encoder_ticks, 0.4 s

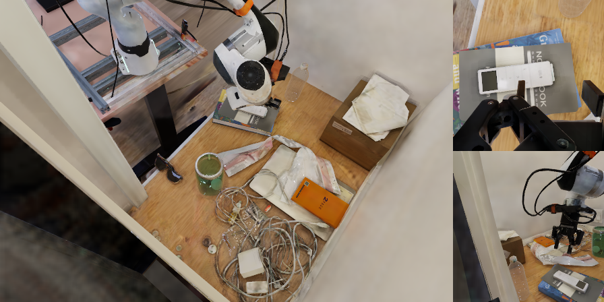R joints -17 22 26 -118 23 127 63, 534 171 156, -19 45 -87, 94 34 -2, 64. Camera 917 -361 997, -34 32 -88, 67 74 2
1851,2294,2344,704,2307,3494,2765,64

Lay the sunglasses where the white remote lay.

1794,2127,2285,428,2496,3734,2876,65
